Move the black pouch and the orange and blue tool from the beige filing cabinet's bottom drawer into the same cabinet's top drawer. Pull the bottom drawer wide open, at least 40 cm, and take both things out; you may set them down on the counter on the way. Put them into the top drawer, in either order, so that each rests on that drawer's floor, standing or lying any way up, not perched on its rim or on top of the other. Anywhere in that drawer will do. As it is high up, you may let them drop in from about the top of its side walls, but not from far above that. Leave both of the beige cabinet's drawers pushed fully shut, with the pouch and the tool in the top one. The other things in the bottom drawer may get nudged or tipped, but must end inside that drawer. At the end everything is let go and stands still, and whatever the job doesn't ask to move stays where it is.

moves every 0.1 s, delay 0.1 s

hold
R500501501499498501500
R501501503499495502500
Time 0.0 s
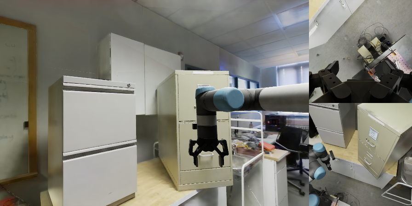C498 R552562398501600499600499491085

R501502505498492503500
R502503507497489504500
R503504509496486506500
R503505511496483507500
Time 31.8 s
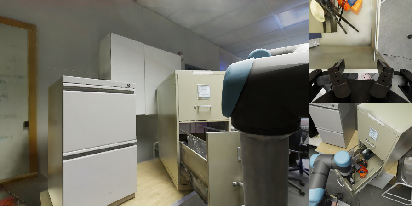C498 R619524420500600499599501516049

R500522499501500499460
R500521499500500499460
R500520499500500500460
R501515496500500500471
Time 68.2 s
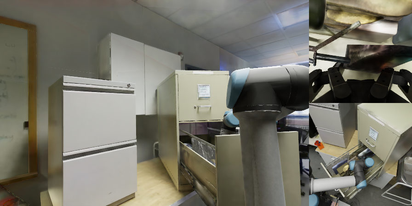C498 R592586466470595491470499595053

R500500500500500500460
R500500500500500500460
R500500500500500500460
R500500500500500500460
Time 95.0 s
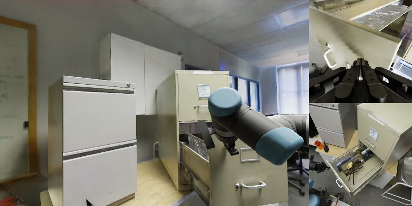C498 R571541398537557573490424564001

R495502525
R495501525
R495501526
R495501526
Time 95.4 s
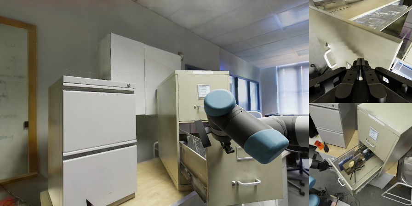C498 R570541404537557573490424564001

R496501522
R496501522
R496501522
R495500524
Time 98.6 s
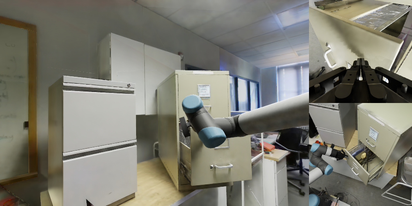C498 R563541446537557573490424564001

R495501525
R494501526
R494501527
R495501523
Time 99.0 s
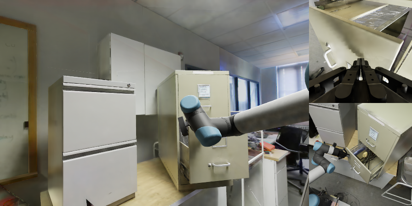C498 R563541451538557573490424564001

R495501523
R495500523
R495500524
R495500526
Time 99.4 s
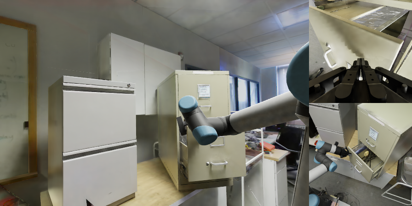C498 R562541457538557573490424564001

R494501526
R494501527
R495501523
R495501523
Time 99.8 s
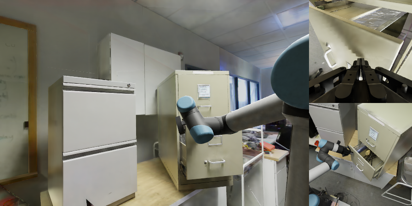C498 R561541462538557573490424564001

R495500523
R495500524
R494500526
R494501526
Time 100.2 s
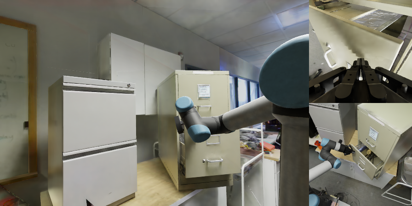C498 R560541467538557573490424565001

R494501527
R495501523
R495501523
R495501523
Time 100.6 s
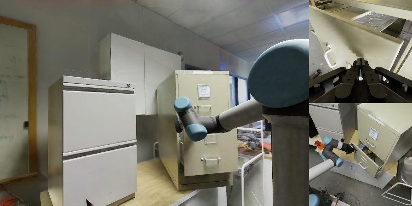C498 R559541473538557573490424564001

R495501524
R495500524
R495500523
R495501522
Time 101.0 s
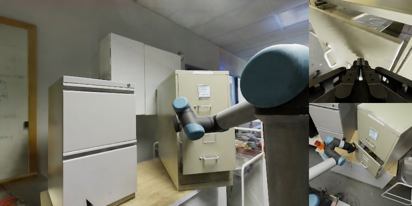C498 R558541478538557573490424564001

R495501520
R495501519
R496501515
R496501514
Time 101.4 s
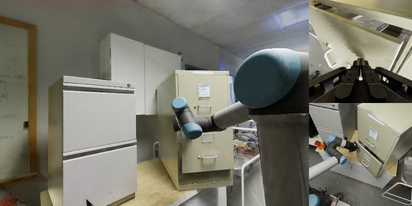C498 R558541482538557573490424564001

R496501513
R496501512
R496501512
R496501511
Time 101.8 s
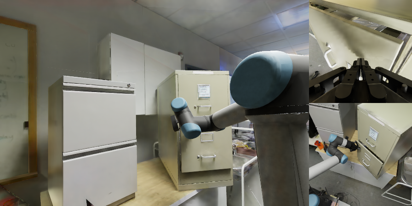C498 R557541484538557573490424564001

R497501510
R497501509
R497501509
R497501508
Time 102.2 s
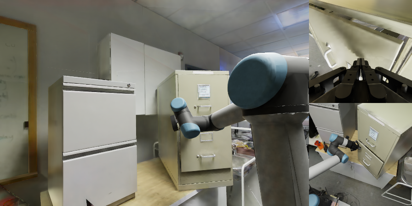C498 R557541486538557573490424564001

R497501508
R497501507
R497501507
R497501507
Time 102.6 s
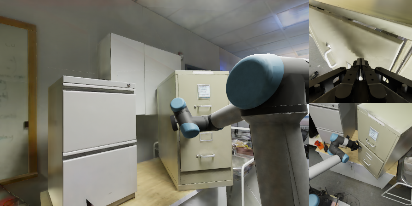C498 R557541487538557573490424564001

R497501507
R497501506
R497501506
R497501506
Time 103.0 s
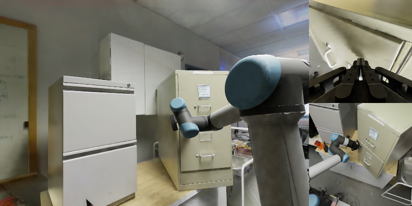C498 R557541488538557573490424564001

R497501506
R497501506
R497501506
R497501506
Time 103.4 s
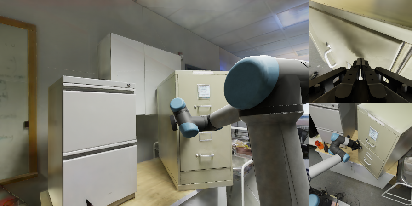C498 R557541489538557573490424564001

R497501505
R498501504
R498501504
R498501503
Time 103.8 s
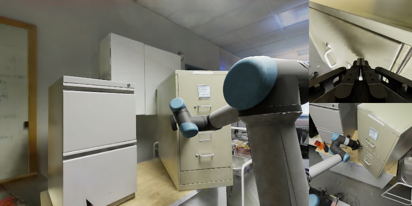C498 R556541490537557573490424564001

R498501503
R498501503
R498501502
R498501502
R498501502
R498501502
R498501502
R498501502
R498501502
R498501502
R498501503
R498501504
R498501504
R498501504
R498501503
R498501503
R498501503
R498501503
R498501503
R498501502
R498501502
R498501502
R498501502
R498501502
R498501502
R498501502
R498501503
R498501504
R498501504
R498501504
R498501504
R498501504
R498501504
R498501504
R498501504
R498501504
R498501504
R498501504
R498501504
R498501504
R498501504
R498501504
R501498501498498500499
R508492493494495501499
R518485479488490503499
R527476461483485505499
R532470440479481508499
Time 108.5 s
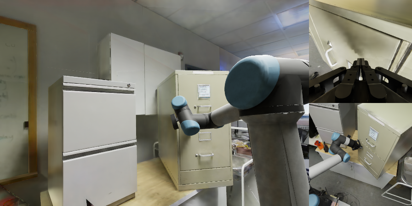C498 R559539488533562571487428569001

R531468423478478511499
R526470413479478512499
R518474414483480513499
R510481429487484511499
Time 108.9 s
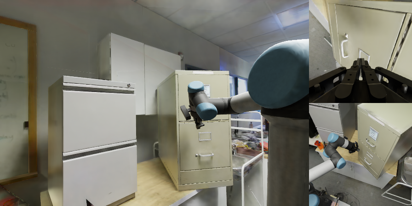C498 R566531471515576563480440578001

R505488450492489508499
R502493470495493505499
R500497484498497503499
R500499492
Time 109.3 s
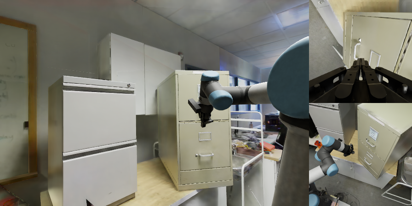C498 R568528459505581559476444579001

R500500496
hold
hold
hold
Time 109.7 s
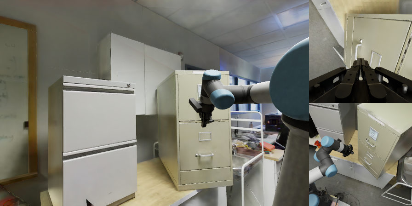C498 R568528458504581558476444579001

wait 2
R501499503499499500499
R503495509496496502499
R506489518492493506499
R511481528489489511499
R517471536486486517499
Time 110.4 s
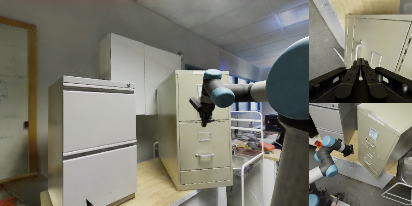C498 R569527460500584555475447581001

R524460541486483523499
R532448544489483528499
R539436545493483532499
R546426544498486535499
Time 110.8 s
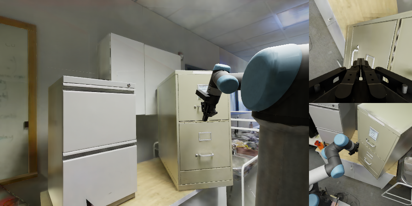C498 R574518470477587543474452583001

R550421542502489535499
R552421537506492533499
R549429531507496528499
R540445523507498521499
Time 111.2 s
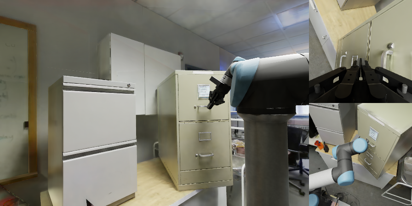C498 R586499479449576541481444581001

R528463516505499514499
R517478510504500508499
R509489506502500504499
R505495504
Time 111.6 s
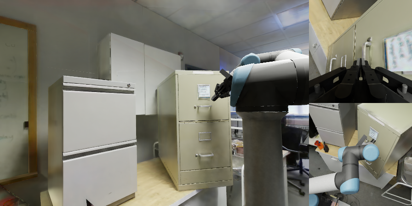C498 R592491482441568543487439578001

R503498503
R502499502
R501500502
hold
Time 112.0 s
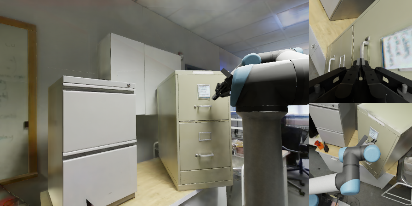C498 R593490483440567544488439578001

hold
hold
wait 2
R496504502500500500527
R492508505500500500527
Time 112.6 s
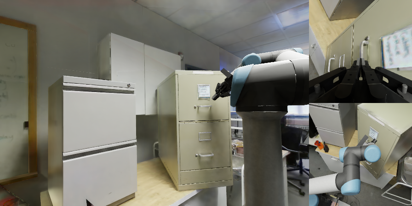C498 R593490483440567544488438578001

R490510506500500500527
R488513508500500500527
R487515508500500500519
R486515508500500500505
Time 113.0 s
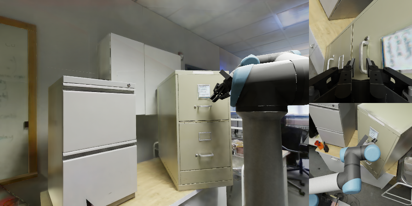C498 R591492485440567544488438578028

R486515508
R487514508
R488513507
R489512506
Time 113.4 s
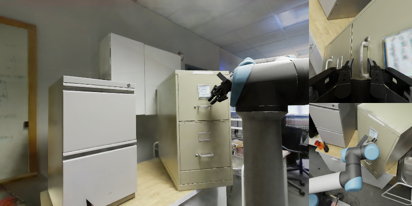C498 R588496487440567544488438577028

R491510505
R492510504
R493509504
R493509504
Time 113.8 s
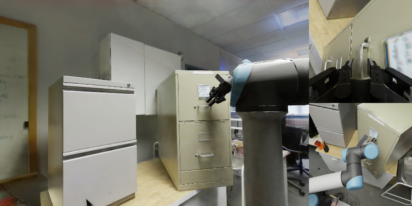C498 R586497488440567544488438577028

R493509504
R493509504
R494508503
R494508503
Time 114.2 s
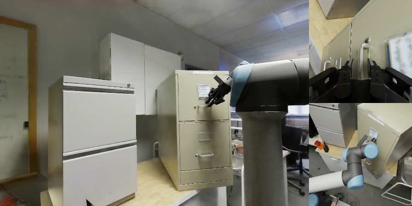C498 R584499489440567544488438577028

R495507502
R495507502
R496506502
R496506502
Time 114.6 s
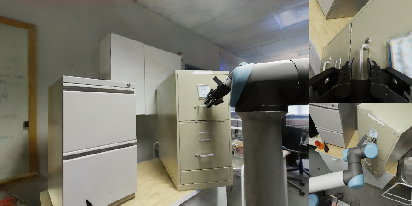C498 R584500490440567544488438577028

R496506502
R496506502
R496506501
R496506501
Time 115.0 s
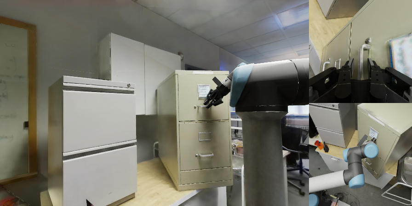C498 R583501491440567544488438577028

R496505501
R496505501
R496505501
R496505501
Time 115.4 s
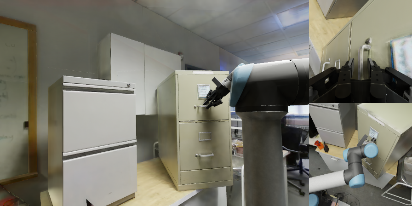C498 R582501491440567544488438577028

R497505502
R497505501
R498504501
R498504500499499500472
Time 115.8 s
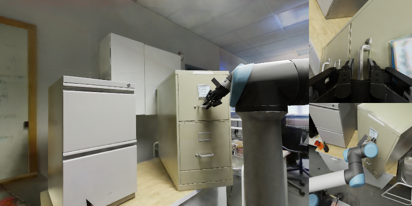C498 R582502491440567544488438577028

R498503500499499500472
R499503500499499500472
R499502500
R499501500500500500481
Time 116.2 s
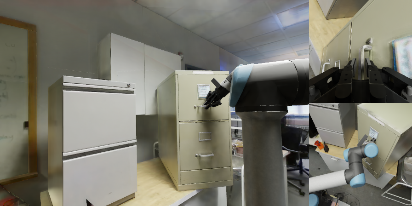C498 R582503491440567544487438578012

R499501499500500500489
R499501499500500500488
R499501499500500500488
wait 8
R500501493
R501501487
R502501482
R503501477
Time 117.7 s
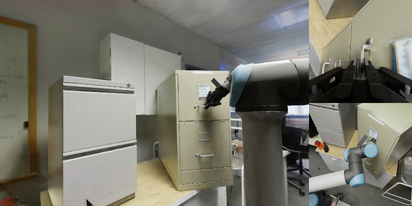C498 R582503490440567544487438577012

R503501475
R503501473
R503501478
R503501478
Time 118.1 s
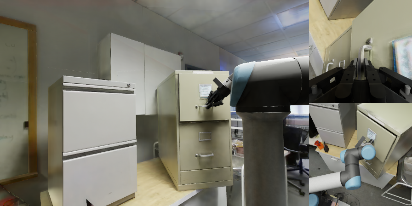C498 R583503485440567544487438577012

R503501477
R503501476
R503501474
R504501473
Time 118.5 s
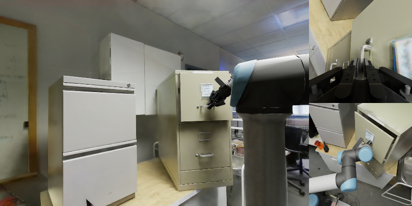C498 R583503480440567544487438577012

R504501473
R503501478
R503501478
R503500477
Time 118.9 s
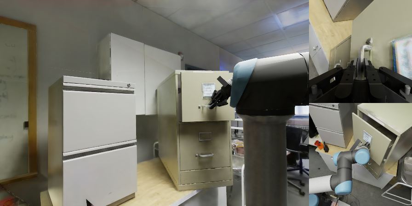C498 R584503475440567544487438577012

R503500476
R504501474
R504501473
R504501473
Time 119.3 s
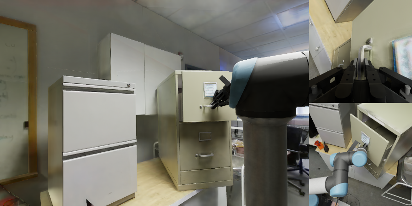C498 R585503470440567544487438577012

R503500478
R503500478
R503500478
R504500476
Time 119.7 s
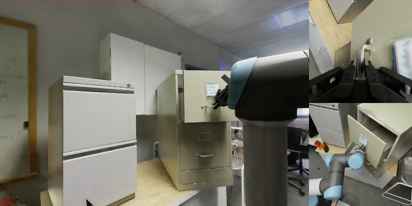C498 R586503465440567544487438577012

R504501474
R504501473
R504500473
R503500478
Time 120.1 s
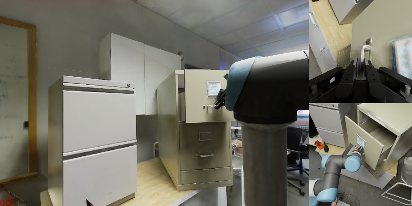C498 R586503459440567544487438577012

R503500478
R503500478
R504500476
R504500475
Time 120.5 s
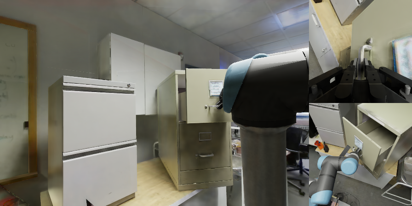C498 R587503454440567543487438578012

R504500474
R504500474
R503500479
R504500478
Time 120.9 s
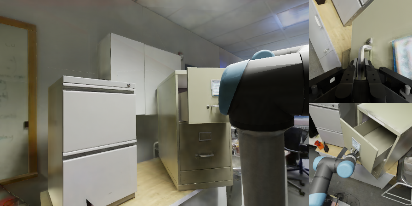C498 R588503449440567543487438578012

R504500478
R504500476
R504500475
R504500474
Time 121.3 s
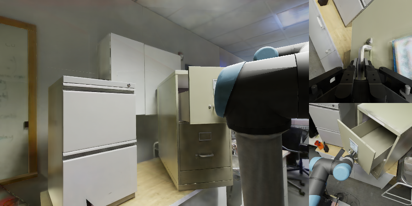C498 R589503444440567543487438578012

R505500474
R504500479
R504500478
R504500478
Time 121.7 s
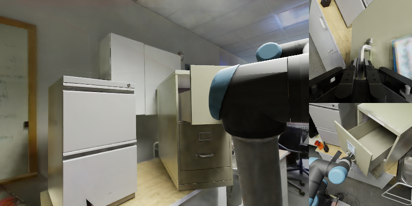C498 R590503438440567543487438578012

R504500476
R504500475
R505500474
R505500474
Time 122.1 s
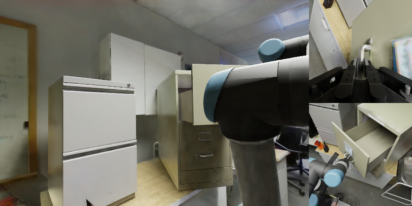C498 R590503433440567543487438578012

R504500479
R504500479
R504500479
R504500477
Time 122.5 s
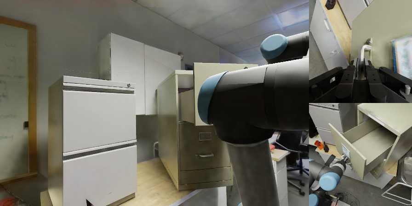C498 R591503428439567543487438578012

R505500476
R505500475
R505500475
R504500479
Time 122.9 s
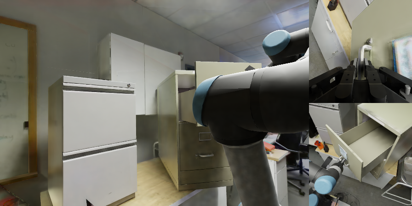C498 R592503423439567543487438578012

R504500480
R504500481
R504500481
R504500482
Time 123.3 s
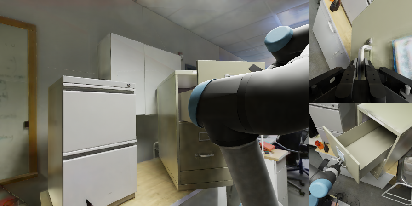C498 R593503418439567543488438578012

R504500483
R503500485
R503500486
R503500487
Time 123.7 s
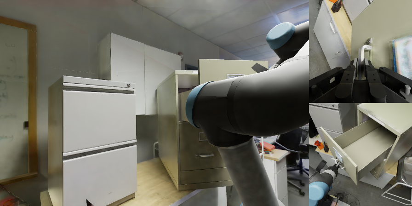C498 R593503414439567543488438578012

R503500488
R503500489
R503500490
R503500491
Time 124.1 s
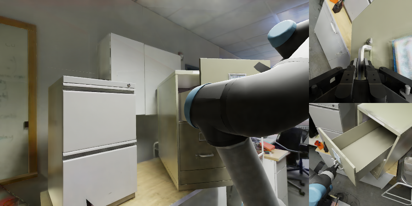C498 R594503412439567543488438578012

R502500492
R502500494
R502500494
R502500495
